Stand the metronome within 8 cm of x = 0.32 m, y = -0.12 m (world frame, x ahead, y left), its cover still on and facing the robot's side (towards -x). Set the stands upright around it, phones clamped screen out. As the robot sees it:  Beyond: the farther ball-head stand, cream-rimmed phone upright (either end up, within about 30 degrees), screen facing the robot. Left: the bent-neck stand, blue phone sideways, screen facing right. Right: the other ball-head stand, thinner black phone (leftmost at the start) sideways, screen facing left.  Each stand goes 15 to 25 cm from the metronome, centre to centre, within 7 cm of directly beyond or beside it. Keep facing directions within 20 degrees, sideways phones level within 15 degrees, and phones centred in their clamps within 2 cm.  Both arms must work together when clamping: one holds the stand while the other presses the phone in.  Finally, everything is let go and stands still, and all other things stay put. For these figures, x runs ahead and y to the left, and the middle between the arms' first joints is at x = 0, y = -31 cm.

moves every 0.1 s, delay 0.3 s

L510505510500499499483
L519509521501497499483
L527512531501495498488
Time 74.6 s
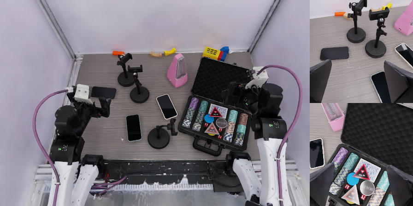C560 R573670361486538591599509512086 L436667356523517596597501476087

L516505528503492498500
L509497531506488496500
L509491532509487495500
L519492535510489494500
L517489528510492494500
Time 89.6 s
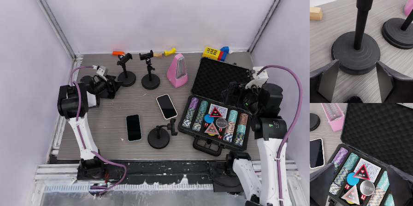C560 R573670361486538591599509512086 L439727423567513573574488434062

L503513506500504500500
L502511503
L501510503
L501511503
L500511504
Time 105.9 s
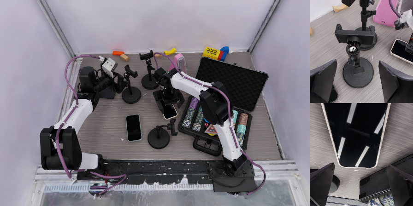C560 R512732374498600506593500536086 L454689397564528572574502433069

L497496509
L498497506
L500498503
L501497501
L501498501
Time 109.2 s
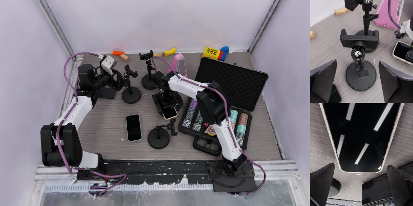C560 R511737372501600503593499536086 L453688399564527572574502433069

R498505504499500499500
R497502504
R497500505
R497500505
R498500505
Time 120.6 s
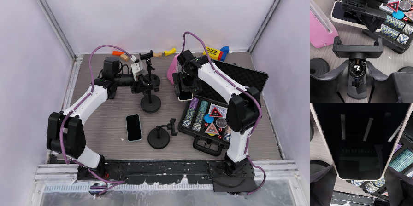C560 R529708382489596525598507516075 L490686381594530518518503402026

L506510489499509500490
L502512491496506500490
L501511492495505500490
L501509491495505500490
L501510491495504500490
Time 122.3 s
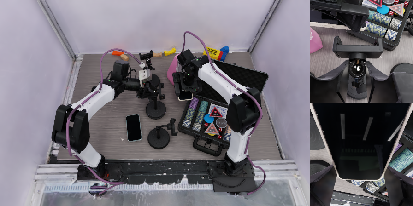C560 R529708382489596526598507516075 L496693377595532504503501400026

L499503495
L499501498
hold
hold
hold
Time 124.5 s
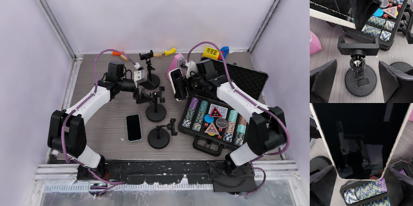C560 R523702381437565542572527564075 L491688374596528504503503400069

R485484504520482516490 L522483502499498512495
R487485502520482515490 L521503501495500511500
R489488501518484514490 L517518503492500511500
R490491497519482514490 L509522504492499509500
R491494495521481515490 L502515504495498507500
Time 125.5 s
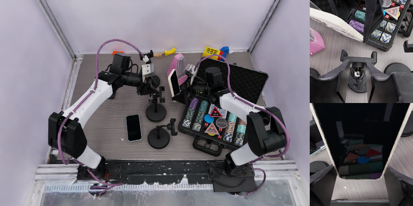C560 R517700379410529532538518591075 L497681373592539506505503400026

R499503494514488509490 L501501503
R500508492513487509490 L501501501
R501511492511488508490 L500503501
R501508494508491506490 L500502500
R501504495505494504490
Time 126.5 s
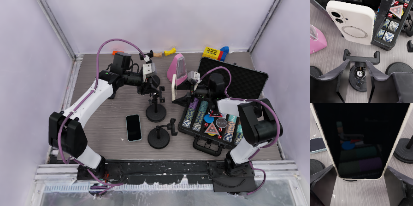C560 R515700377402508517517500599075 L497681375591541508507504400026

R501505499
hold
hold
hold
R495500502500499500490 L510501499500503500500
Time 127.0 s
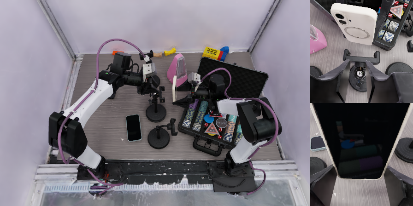C560 R516702376401507515515500599075 L497681375591541508507504400026

R490500503501497500490 L518501499501506500500
R489499503 L519501499501506500500
R485494506503496500490 L517504499500506501500
R481488507505495501490 L513506499499504501500
R482485508506496501490 L510504499500503501500
R487488506504497501490 L506507498499502501500
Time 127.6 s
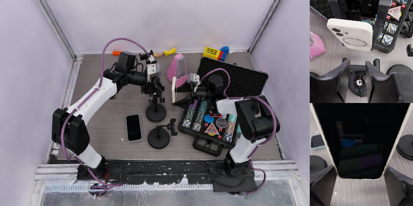C560 R515705376401508514514503599075 L502682374591541504502504400026

R492490504504498501490 L502507499498501501500
R494490505504499501490 L500508501
R494490505504499501490 L500511501497500501500
R494489505504499501490 L499512501497500502500
R495490504504499501490 L499513500497500502500
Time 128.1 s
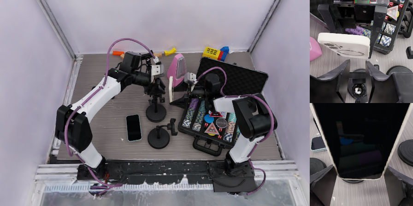C560 R512704376401508511511502599075 L505684374591542500499503400026

R496493503 L499511500497500501500
R498498501 L499508499
L499506499
L499506499
L498506499
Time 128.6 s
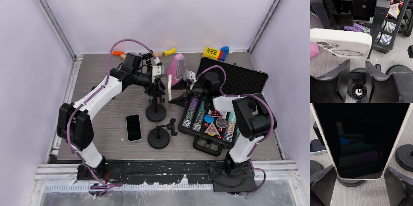C560 R511702378401507510510499599075 L505686374590544499499501400026

L499506499
L499506499
L499506499
L499506499
L499504499
L499503499
L499503498
L499503498
L499503498
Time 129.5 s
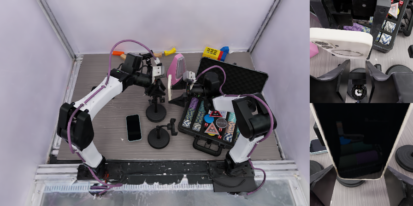C560 R511702378401506510510499599075 L505687374590543499498500400026

L499502498
L499502498
L499502498
L499502498
L499502499
L499502499
R498501499499500499490 L498502498499500501519
R495503498499499499490 L499502497499500501519
R492504496499498499490 L499502499499500501528
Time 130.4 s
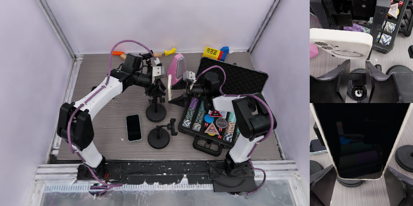C560 R511702378401506510510498599075 L505687374590543498498501400026

R491506496498497499490 L498502503500499502516
R494506497497498499490 L498502504500499502514
R498504498497499499490 L499502504499499502518
R500502499 L499502506499499501517
R501502499 L499501508499498501525
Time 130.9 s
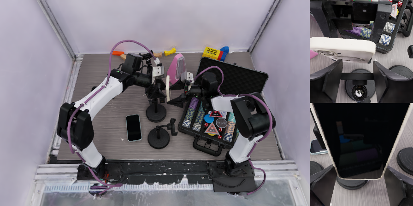C560 R508702377401507508508498600075 L505687374590543498498501400051

R501501499 L499502509499498501518
R501502498 L499502510499498501522
R501502498 L499502510499498501515
R501501499 L499502509499499502513
L500502507498499502508
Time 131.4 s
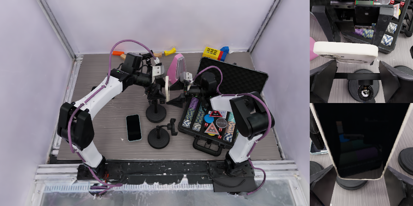C560 R508703377401507507507498600075 L505687375591542499498502400072

L500502505499499502508
L499502504499499501508
L499502504499499501508
R500498500 L499502504499499501508
L499502504499499501508
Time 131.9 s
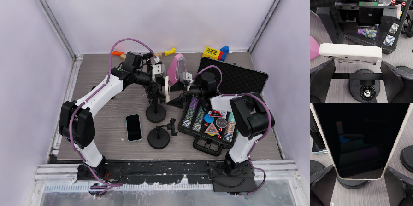C560 R508704376401508507507501600075 L505687377590543499499501400078

L499501504500499501508
L499501503500499501508
L499501502500499501508
L499501502500499501508
L499501502501499501508
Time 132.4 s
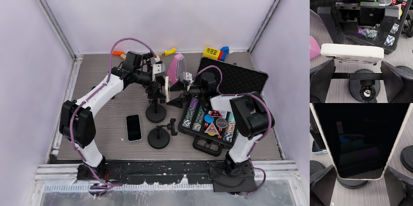C560 R508704376401508507507501600075 L505687377590543499499500400078

L499501502501499501508
L499501502501499501508
L499501502501499501508
L499501501501500500508
R500498499502500500490 L499500501500500500508
R501498498503500500490 L499500501500500500508
R501499498503500500490 L499500501500500500508
R501499498 L499500501500500500508
R501499497 L499500501500500500508
R501499497 L500500501500500500508
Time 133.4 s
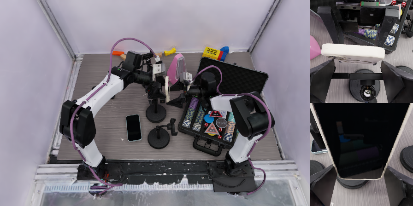C560 R508704377401508507507500600075 L505687377590543499499500400078

R501499497 L500500501500500500507
R501500497 L500500501500500500507
R501502497 L500501501500500500507
R501504498 L500501501500500500507
R501505498 L499501500500500500508
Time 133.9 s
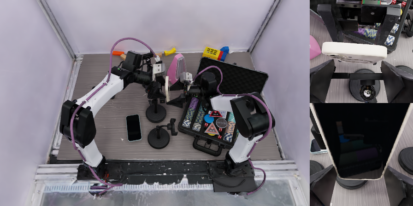C560 R508703377401508507507497600075 L505687377590543499499500400078

R501505498 L499501500500500500507
R500504498 L499501500500499500507
R500503499 L500501500500500500507
L500501500500500500507
L500501500500500500508
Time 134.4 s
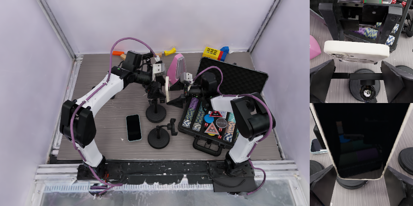C560 R508703376401508507507497600075 L505687377590543499499500400078

L500501499500500500507
R497501501500499500490 L500501499500500500507
R494501501 L500501499500500500507
R490501502500498500490 L500501500500500500507
R487501502500497500490 L500501499500500500507
R486501504500497500490 L500501499500500500507
R484501504500496500490 L500501499500500500507
R483502504500496500490 L501501499500500500507
R482501503500495500490 L501501499500500500507
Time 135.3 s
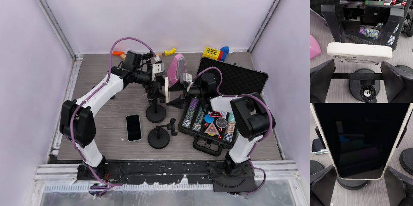C560 R507703376401508507506497600075 L505687377590543499499499400078

R482501502500495501490 L501501499500500500507
R485501502500495501490 L501501500500500500507
R489501502500496501490 L501501500500500500507
R492499502500497500490 L501501500501500500507
R493498503500497500490 L501501500501500500507
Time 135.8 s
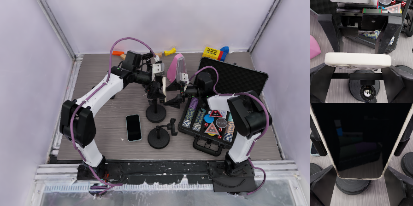C560 R503704376400507504504497600075 L505687377590543498499499400078

R493498503500497500490 L501501500500499500507
R493498503 L501501500500499500507
R495500502 L500501500501500501507
R498502501 L501501500501500501507
R498501501 L501501500501500501507
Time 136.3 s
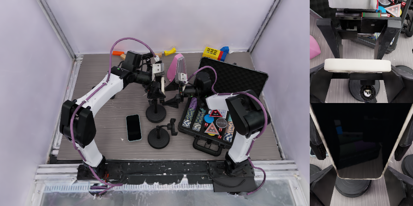C560 R502703376400507503502496600075 L505687377590543499499499400078

R498502501 L501501499501500501507
R499502501 L501501499501500501507
R499502501 L501501499501500501507
L502501499501500501507
L502501499501501501507
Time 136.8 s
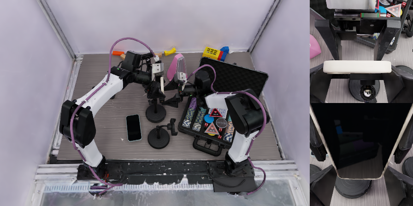C560 R501703376400507501500497600075 L505687377590543499499499400078

L502501499501501501507
L502501499501501501507
L501500499501501497507
L501500499501501494507
L501499498501501491507
L501499499501501489507
L501499498501501488507
L501499498501502488507
L501499498501502488507
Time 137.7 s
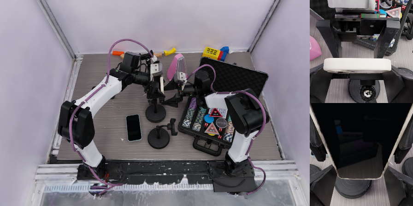C560 R501703377400507500500496600075 L504687378593538500500499400078

L501499498500502489507
L501499498500502489507
L501499498501502489507
L501499498501502488507
L501499498501502488507
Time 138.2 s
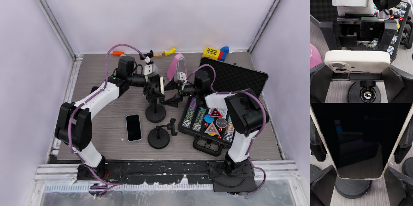C560 R501703377400507500500496600075 L504686378597524500501499400078

L501499498501502488507
L501500499501502488507
L501500499501503488507
R502500502 L501500498499503488500
R503500502 L501500497500504492500
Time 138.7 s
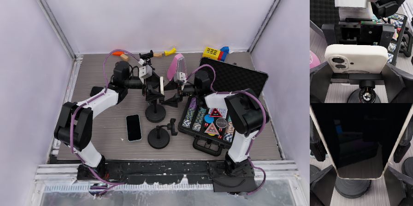C560 R501703376400507500499497600075 L504685378600508501501501400083

R503500502 L502500497501503495500
R503500502 L502496497502503498500
R503500502 L501493497503503499500
R503500502 L501494497503503499500
R503500502 L501494497503503499500
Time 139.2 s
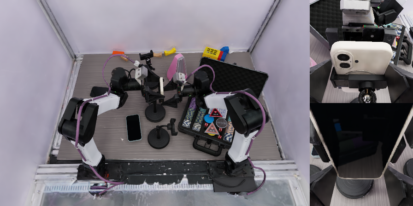C560 R500703376400507499499496600075 L503686378600498501501499400086

R502500501 L501494497503503499500
L502494497503503499500
L501494497503503499500
L501494497503503499500
L501494497503502499500
L501494498503502499500
L501494498503502499500
L501494498
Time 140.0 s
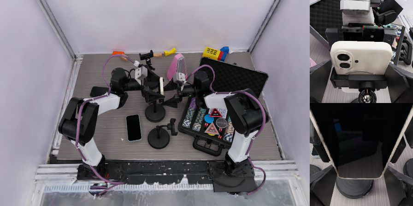C560 R500703376400507499499496600075 L503686378600498501501499400086

L501495498
L501495498
L501495499
L501495500
L501495500
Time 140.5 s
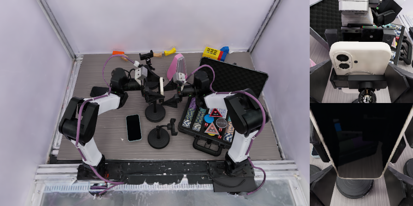C560 R500703376400507499499496600075 L503685378600498500500500400086

L501495500
L501495500
L501496501
L500496501
L500496501
L500496501
L500497501
L500498501
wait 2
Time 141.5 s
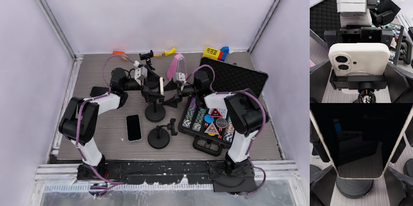C560 R500703376400507500499496600075 L504685377600497499499501400086

hold
L488499499499496500500
L476499499499493500500
L465499497499490501500
L457499496499488501500
L469501495498491501500
L483506496497495501500
L494521494493499502484
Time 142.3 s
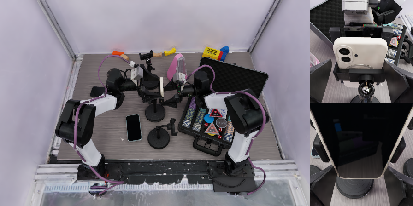C560 R500703376400507500500496600075 L498683378600497504504502400086

L497533493490500503484
L497533493490500503488
L498534493490500503500
L499533494490500503500
L499533493490501503500
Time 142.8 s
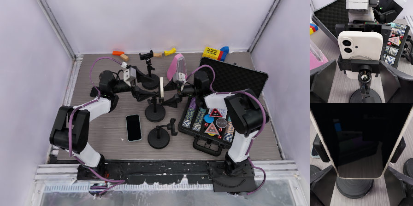C560 R500703376400507500500496600075 L493682377600497509509503400071

L499531493491501503500
L501528493492501502500
L504525492492502502500
L506524492493502502500
L505522492493502502500
